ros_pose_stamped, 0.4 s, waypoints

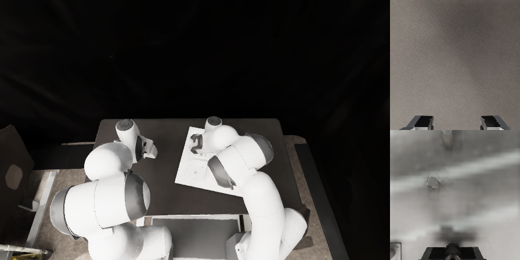R 536 -73 28, -1 1 -100, -24 -97 0, 13. L 423 311 181, 0 0 -100, -24 -97 0, 39. Camera -81 49 1200, 54 -2 -84, -3 -100 1
right_pose: {position: {x: 0.5357, y: -0.0731, z: 0.0281}, orientation: {x: -0.993, y: 0.120, z: 0.003, w: 0.002}}
right_gripper: {position: 0.0126}
left_pose: {position: {x: 0.4233, y: 0.3108, z: 0.1806}, orientation: {x: -0.992, y: 0.123, z: -0.002, w: 0.001}}
left_gripper: {position: 0.0390}

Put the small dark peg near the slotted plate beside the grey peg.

right_pose: {position: {x: 0.5448, y: -0.0224, z: 0.0618}, orientation: {x: -0.993, y: 0.120, z: 0.003, w: 0.001}}
right_gripper: {position: 0.0000}
left_pose: {position: {x: 0.4232, y: 0.3109, z: 0.1804}, orientation: {x: -0.992, y: 0.123, z: -0.002, w: 0.001}}
left_gripper: {position: 0.0397}
